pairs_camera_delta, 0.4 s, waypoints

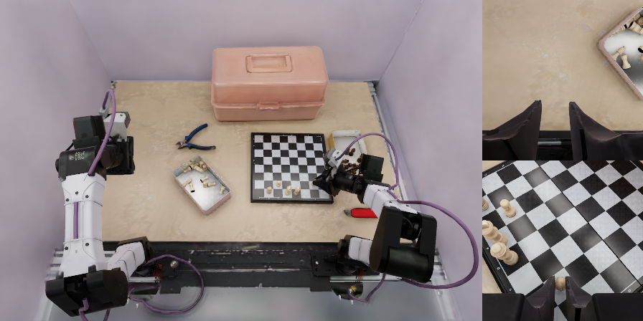R 255 66 990, -71 -20 68, 59 -71 40, 10. L -324 14 830, -1 -10 99, 100 1 1, 29. Camera 956, 0 -49 -87

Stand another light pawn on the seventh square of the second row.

R: position x=+1 y=+2 z=+3 rotation rx=+0.2 ry=+0.0 rz=-0.1 grip=-10 | L: position x=+30 y=-2 z=+1 rotation rx=-0.6 ry=+3.1 rz=+5.6
